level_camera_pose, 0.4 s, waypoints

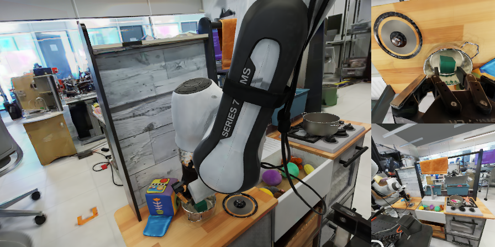R -19 383 449, -6 96 28, -89 7 -45, 42. Camera 538, -5 33 94, 99 14 0
R495596362494596528411507455042

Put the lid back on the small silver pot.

R517587362498600507413502450042
